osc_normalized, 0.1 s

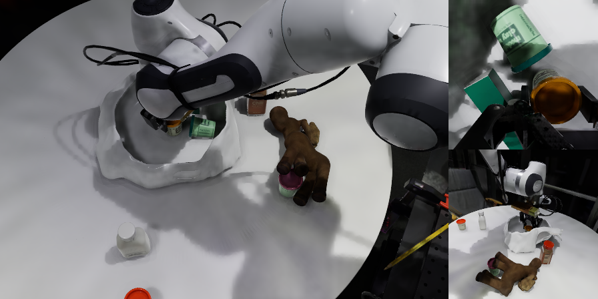R 740 -8 48, 0 0 -100, 17 99 0, 52. Camera 349 443 929, 25 -43 -87, -87 -49 0

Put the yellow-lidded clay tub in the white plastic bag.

[0.000, 0.000, 0.000, 0.000, 0.000, 0.000, 0.74]
